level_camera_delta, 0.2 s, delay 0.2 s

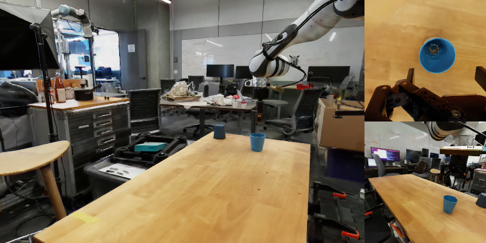R 390 239 1145, 0 100 0, -30 0 -95, 88. Camera 400, 0 21 98, 100 0 0

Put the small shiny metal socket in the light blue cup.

done
